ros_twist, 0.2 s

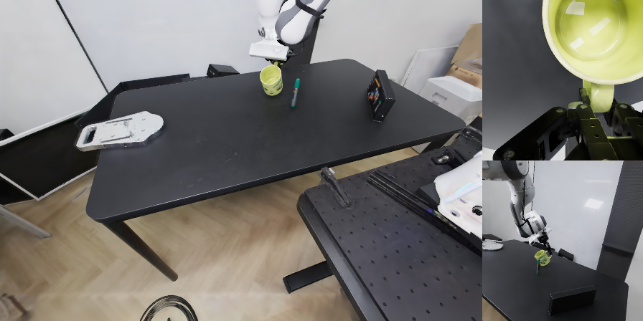R 721 114 114, 34 -36 -87, 70 71 -2, 18. Camera -55 535 457, 65 -21 -73, -32 -95 -2

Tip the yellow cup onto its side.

twist: {linear: {x: -0.016, y: -0.028, z: 0.051}, angular: {x: -0.46, y: -0.36, z: -0.42}}
gripper: {position: 0.000}
